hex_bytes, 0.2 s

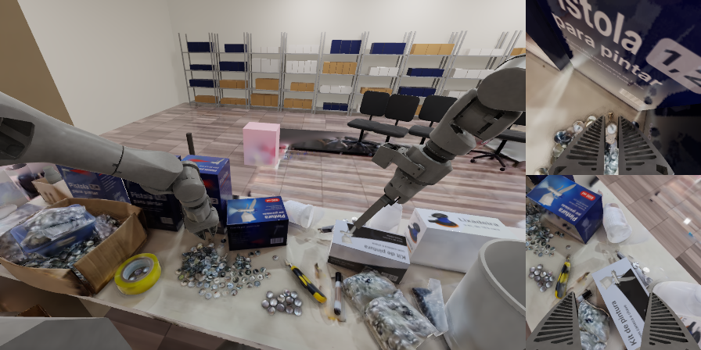R 315 412 476, -22 94 26, 76 0 65, 119. L -197 589 562, -4 93 35, 92 -10 37, 21. Base. Camera 635, 0 51 86, 100 -1 0

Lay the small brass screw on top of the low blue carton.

80080080080080080001A8467E1874800800800D77800800800
